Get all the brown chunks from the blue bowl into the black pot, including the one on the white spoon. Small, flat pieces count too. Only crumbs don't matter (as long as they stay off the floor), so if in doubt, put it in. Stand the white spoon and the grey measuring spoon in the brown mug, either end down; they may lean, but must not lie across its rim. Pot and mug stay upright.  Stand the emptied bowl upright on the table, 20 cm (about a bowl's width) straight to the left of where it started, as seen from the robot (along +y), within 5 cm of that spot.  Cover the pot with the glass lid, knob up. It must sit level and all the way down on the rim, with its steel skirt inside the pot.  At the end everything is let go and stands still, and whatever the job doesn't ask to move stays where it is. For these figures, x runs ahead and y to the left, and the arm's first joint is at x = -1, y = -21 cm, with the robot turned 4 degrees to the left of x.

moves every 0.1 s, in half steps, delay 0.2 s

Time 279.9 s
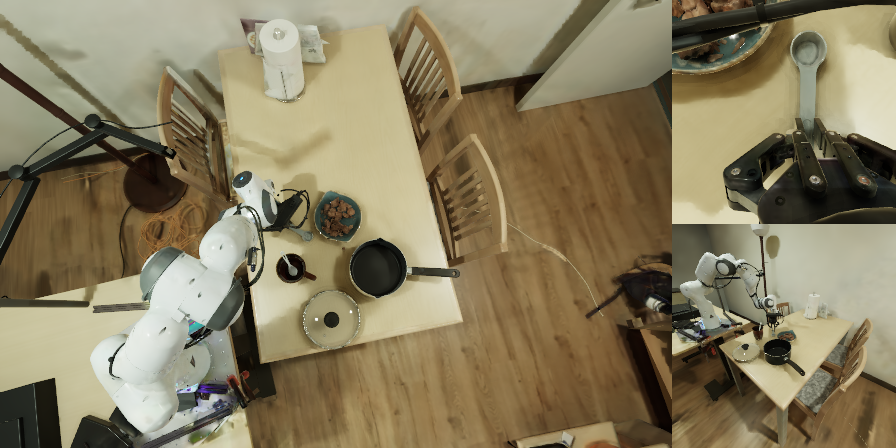C576 R456839334529594482447500415018e426692263

R492354476501498514490
R493332460502496519490
R494324449501494522490
R491322442501494524490
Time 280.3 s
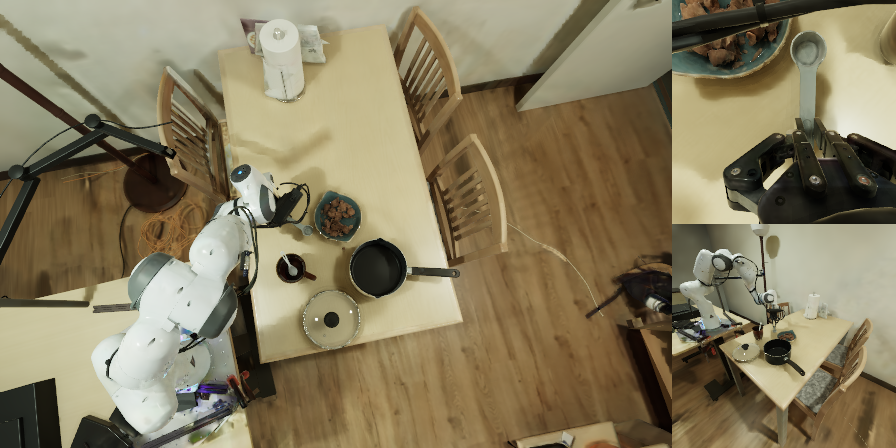C576 R457826337527595486447502415018e424685259

R487326440502492526490
R484334437504490532490
R483342432507488535490
R486372423510486543490
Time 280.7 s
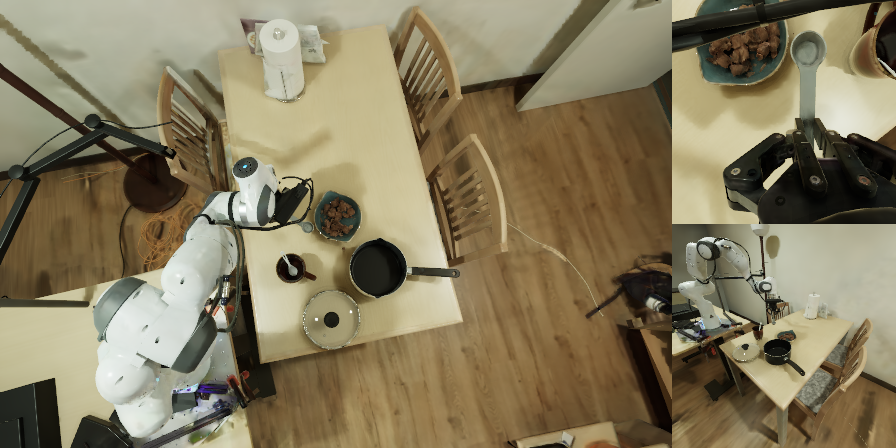C576 R458798333514599491449500414018e417670244

R487400417512486546490
R485436421514484547490
R482460431513486543490
R479476446513486537490
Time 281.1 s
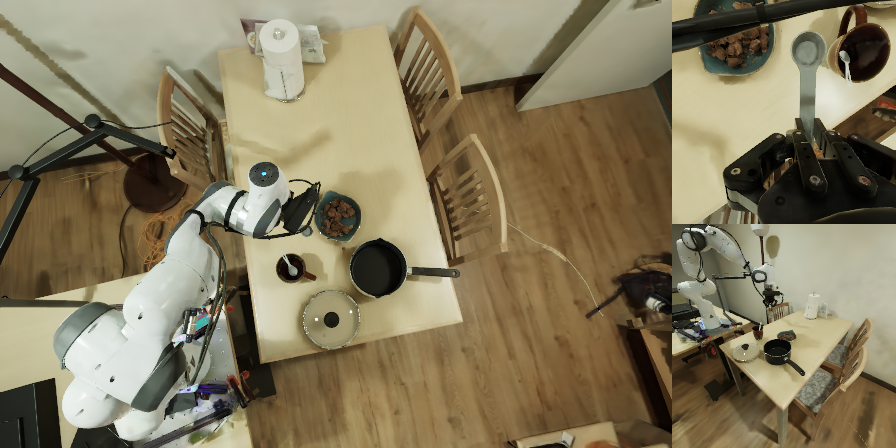C576 R459780324493600498453495412018e410662233

R476484465511488527490
R475486474508490524490
R473486478507490522490
R473486478508490524490
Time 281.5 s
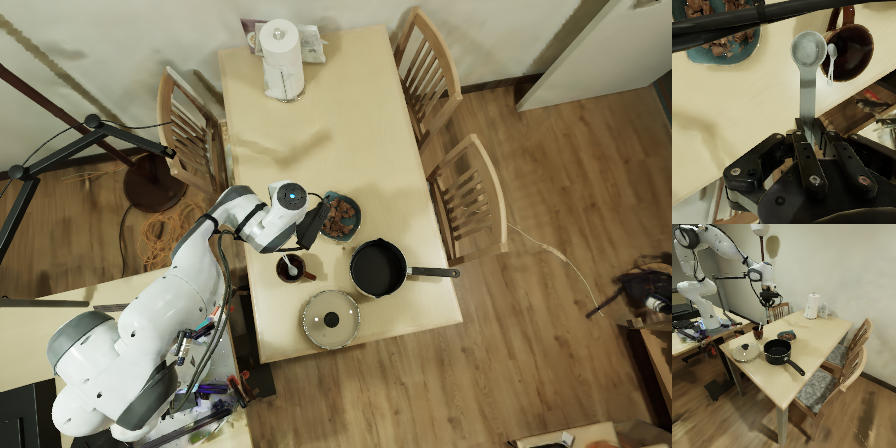C576 R460779317480598503456494410018e409660229

R479484479510492523490
R481484479510492523490
R481484482510492523490
R480484487510492520490
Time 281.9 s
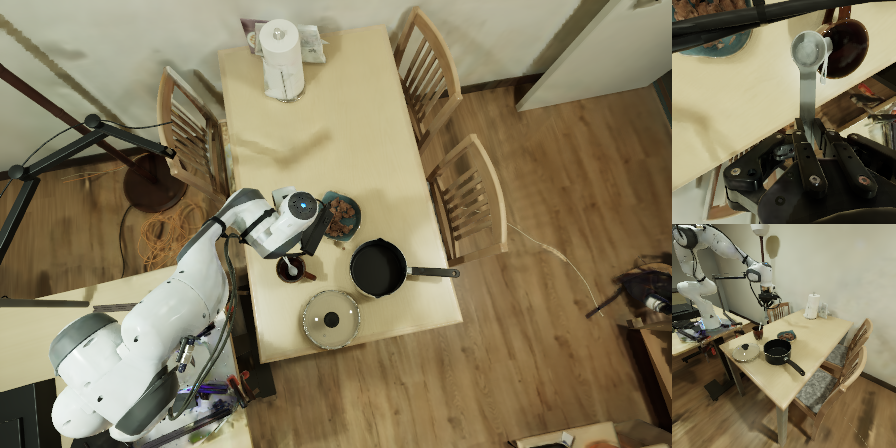C576 R460779314473596505459493409018e410660228

R480484497509492516490
R481486502507494512490
R479486506506494511490
R480486507504494509490
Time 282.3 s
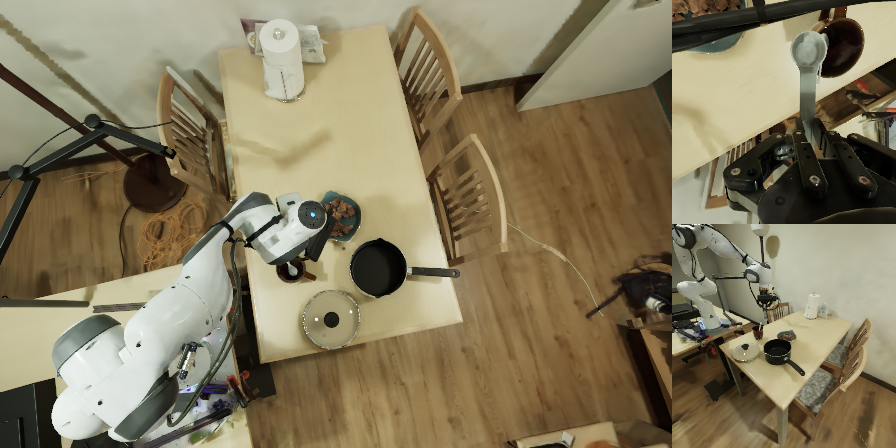C576 R460778311468594506460492409018e410660227

R480486507504494509490
R486488505505496506490
R492490503504498505490
R498494501
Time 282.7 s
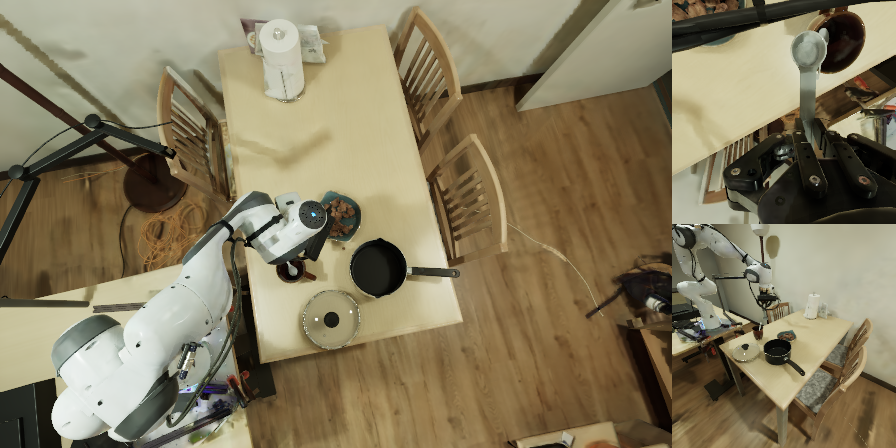C576 R457777312465593507463493408018e410660227

hold
hold
hold
hold
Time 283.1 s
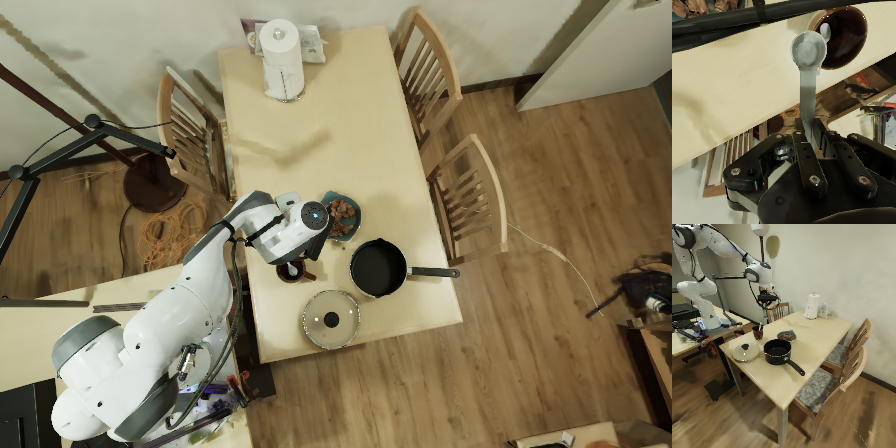C576 R457776312463593508463493407018e411660226

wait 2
R501502482505498514490
R503500465512494529490
R508502451516492541490
R514504446520492545490
R515508451522492549490
